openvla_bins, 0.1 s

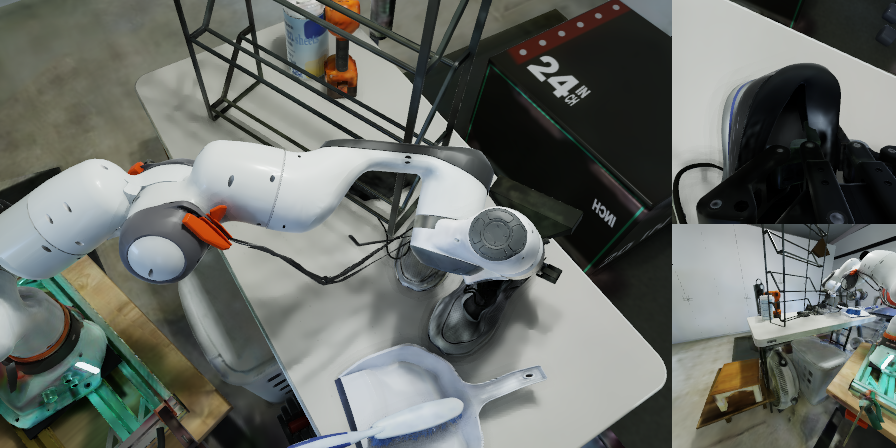R 357 73 967, 44 17 88, 76 45 -47, 15. Camera 947, 0 -51 -86

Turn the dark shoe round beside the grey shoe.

128 123 124 128 128 128 0
